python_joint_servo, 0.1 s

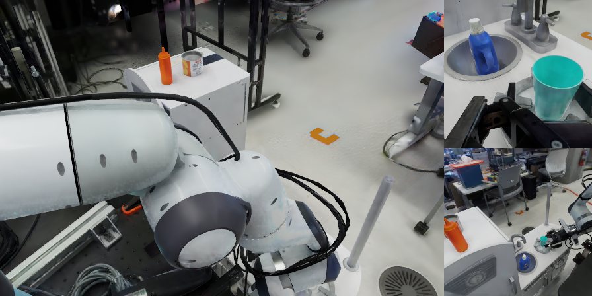R joints -13 98 -2 -65 101 116 19, 607 50 49, 47 79 -39, 85 -52 -2, 70. Camera 161 -345 913, 44 61 -66, 81 -58 0
arm.servo_j([-0.227, 1.705, -0.034, -1.135, 1.755, 2.021, 0.338])
arm.gripper.move(0.070)

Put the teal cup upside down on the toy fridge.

arm.servo_j([-0.225, 1.719, -0.032, -1.112, 1.774, 2.049, 0.341])
